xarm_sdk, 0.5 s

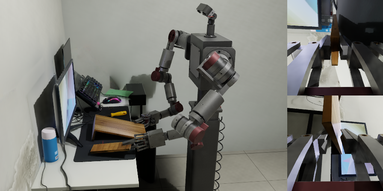R 367 -37 3, 74 66 8, -11 1 99, 23. L 453 320 53, 98 0 -19, -19 -5 -98, 13. Camera 520 1773 856, -10 -93 -34, -99 11 0
right.set_servo_cartesian([367.2, -37.0, 2.9, 85.4, 4.5, 131.4])
right.set_gripper_position(234)
left.set_servo_cartesian([453.1, 320.0, 52.5, -101.2, -2.9, -89.3])
left.set_gripper_position(132)

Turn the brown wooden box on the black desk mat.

right.set_servo_cartesian([366.6, -37.0, -5.4, 85.1, 5.0, 131.3])
right.set_gripper_position(358)
left.set_servo_cartesian([472.9, 315.4, 34.9, -99.9, 2.3, -85.8])
left.set_gripper_position(0)
